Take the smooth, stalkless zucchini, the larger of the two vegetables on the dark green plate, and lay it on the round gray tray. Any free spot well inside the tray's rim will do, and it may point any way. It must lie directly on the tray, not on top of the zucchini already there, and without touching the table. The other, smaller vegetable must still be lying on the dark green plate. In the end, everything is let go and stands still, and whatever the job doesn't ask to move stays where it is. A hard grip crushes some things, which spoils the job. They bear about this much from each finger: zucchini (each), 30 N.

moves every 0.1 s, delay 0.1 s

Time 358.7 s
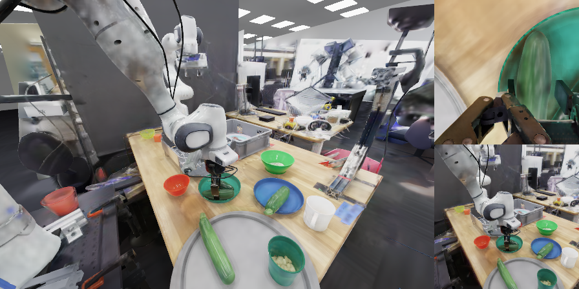C525 R494609360500600500507500600046e428456324

R502503501500499500484
R502503501500499500495
R501502501
R501502501
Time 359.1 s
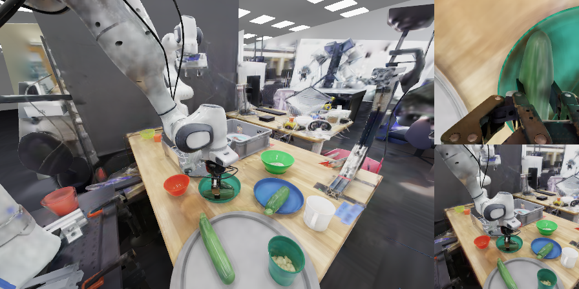C525 R494610360500600499507501600031e428456324

hold
hold
hold
hold
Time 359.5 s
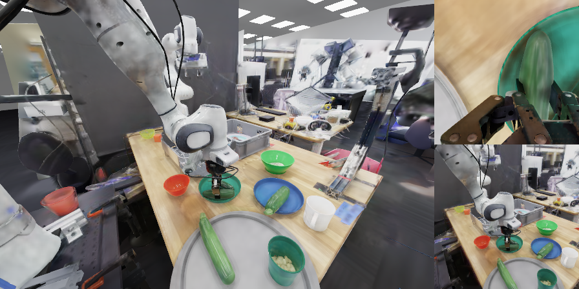C525 R494610360500600499506501600031e428457324

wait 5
R500492500
R500484500
R500467498
R500450495
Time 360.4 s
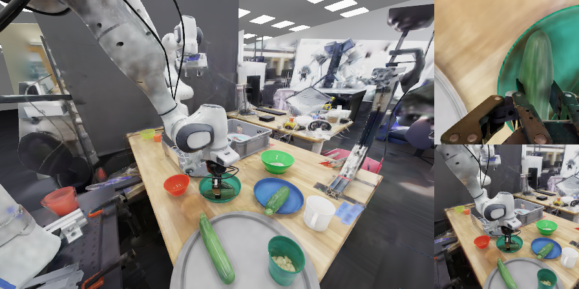C525 R495609360500600500506500600031e428456324

R501441487
R501436479
R497449480
R492465483
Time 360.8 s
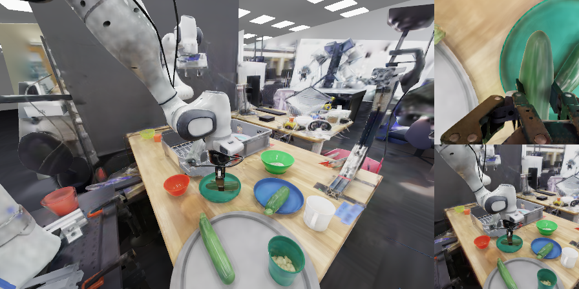C525 R499598359502600500506500600031e424452322

R487479487
R485488490
R488490493
R493490497
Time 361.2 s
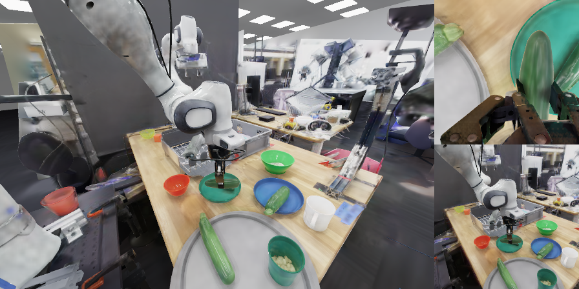C525 R498594356500600499506501600031e420448319

R497492499
R499495501
R501499501
R502501501
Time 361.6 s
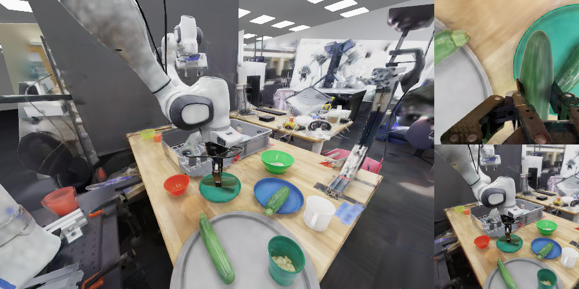C525 R496591355500600500506500600031e418447318

R502503501
R502503501
R502503501
R502503501
R502503501
R502503501
R502503501
R502502501
R503501501
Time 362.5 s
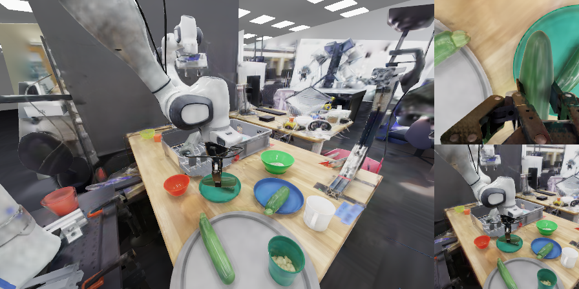C525 R496591355499600500506500600031e418446317

R503501501
R503500501
R502500501
hold
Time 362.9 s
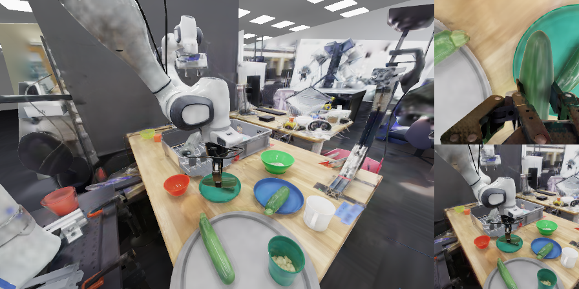C525 R496591356499600500506500600031e418447318

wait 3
R506500489500502500500
R511500478500504500500
R521500457500508500500
R529500440500511500500
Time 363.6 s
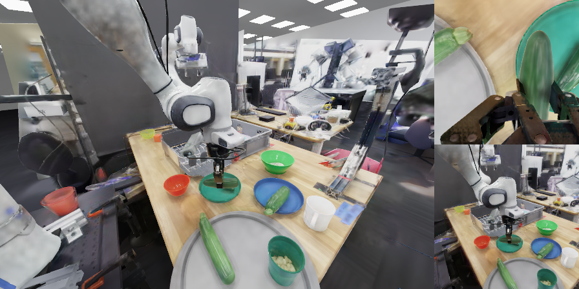C525 R498591353500600500509500600031e419447317

R534501430500514500500
R535502427501515500500
R531516434501514500500
R528530442501513501500
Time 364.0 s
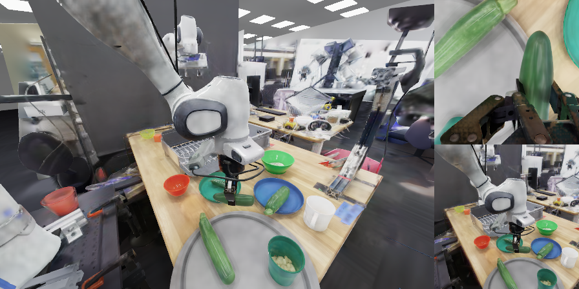C525 R508591332500600499522501597031e423448312

R520542463501508501500
R514548481500504500500
R509543495
R506534502
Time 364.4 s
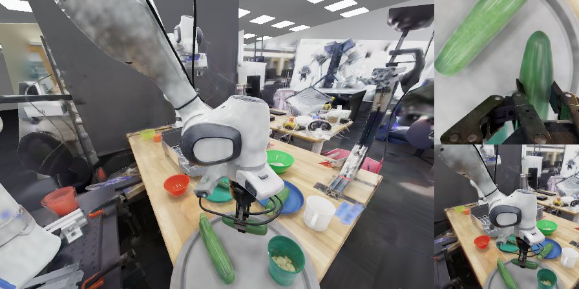C525 R513604319499600499530501595031e431454309

R505522503
R505513504
R504505503
R503501503
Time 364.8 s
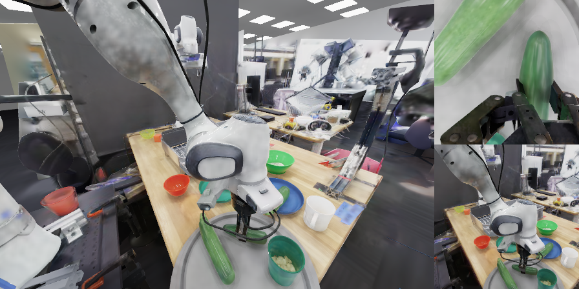C525 R513609319499600499530502595031e435459310

R503501503
R502501503
R502501503
R501501503
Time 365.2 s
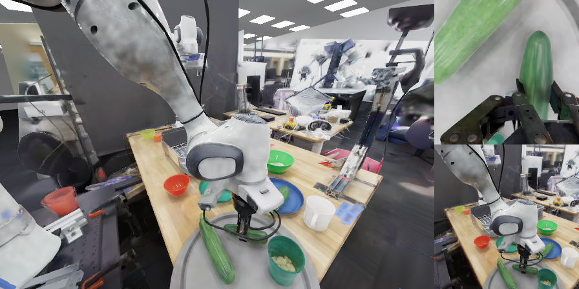C525 R514609319499600499531501595031e435459310

R501501502
hold
hold
hold
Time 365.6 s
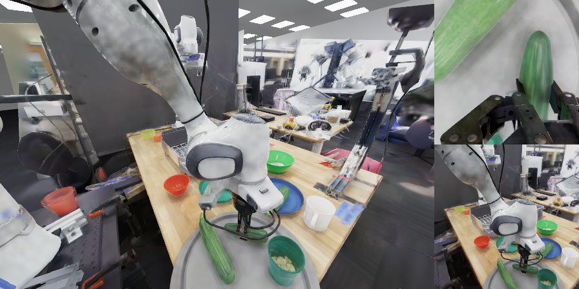C525 R514609320500600500531500595031e435459311

hold
hold
hold
hold
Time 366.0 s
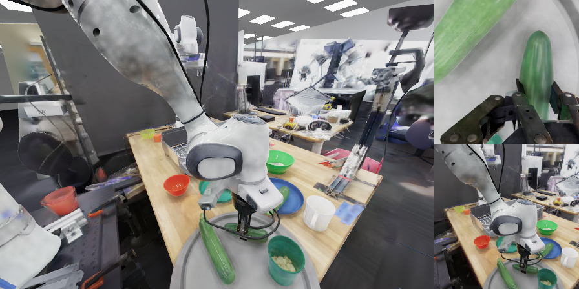C525 R514610320500600500531500595031e435459311

hold
hold
R499500499500501500518
R499500499500501500518
R499500499500500500515
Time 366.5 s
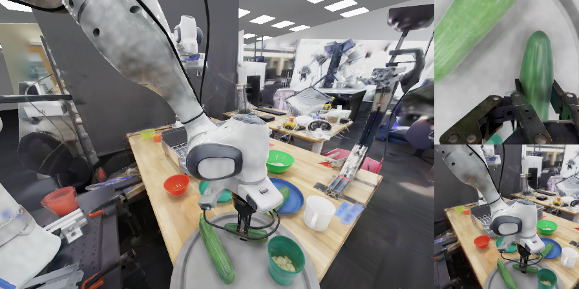C525 R514610320500600500531500595043e435459311

R500499500500500500506
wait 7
R499491500
R499483500
R499464500
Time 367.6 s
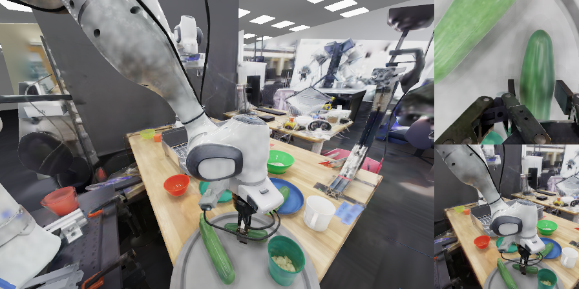C525 R515610320500600500531500595049e435459311

R497447500
R494433499
R491426498
R488437497
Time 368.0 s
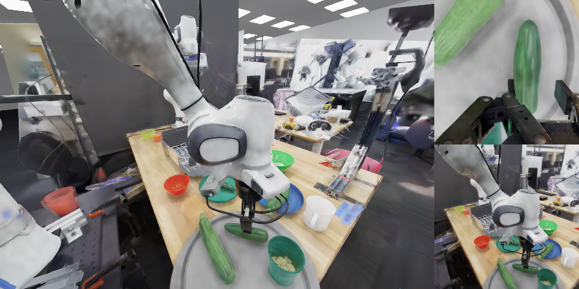C525 R517597321501600500531499595049e430454310

R486450495
R485472494
R486487493
R487497493498500502500
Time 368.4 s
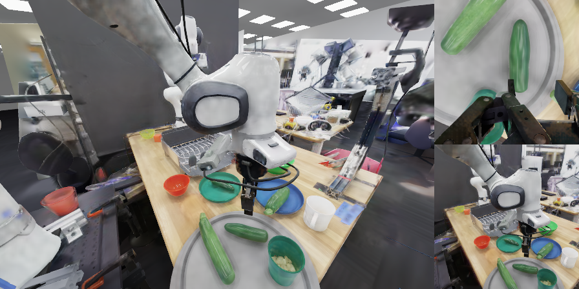C525 R517583321502600502531498595049e422447308

R489500493498500502500
R490499493
R492498494
R493497495
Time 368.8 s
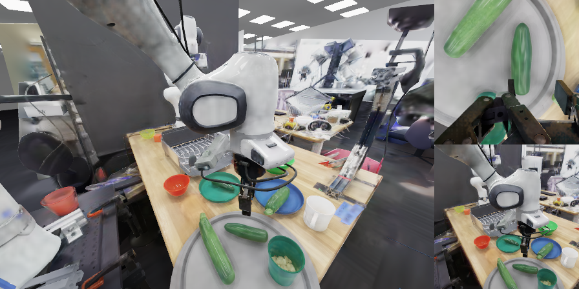C525 R516583321501600502531498595049e421446308

R495497496
R496497498
R498498499
hold
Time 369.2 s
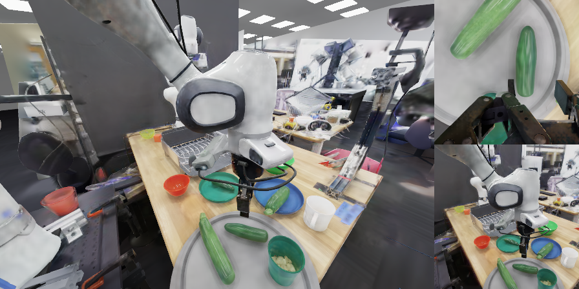C525 R514582319500600500530500595049e420446308

hold
hold
hold
hold
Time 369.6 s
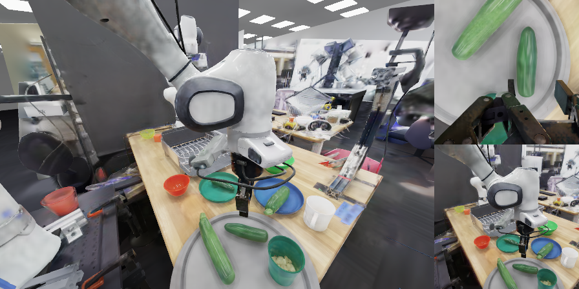C525 R514582319500600500531500595049e420445307

hold
hold
hold
hold
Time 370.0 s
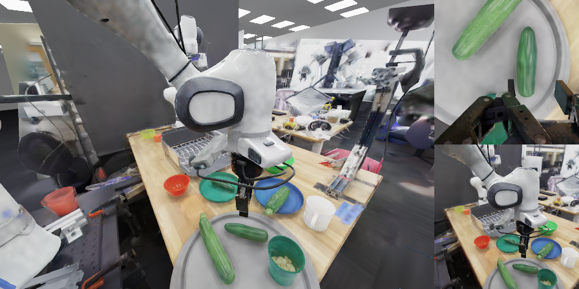C525 R514582319500600500531500595049e420445307

hold
hold
hold
hold
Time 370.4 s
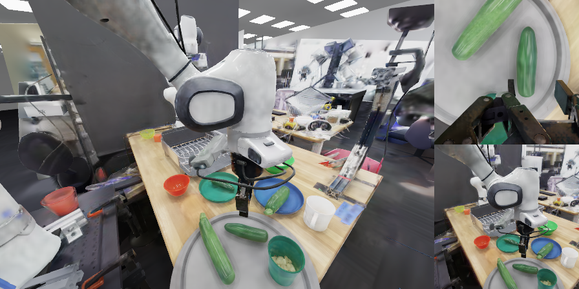C525 R514582319500600500531500595049e420445307

hold
hold
hold
hold
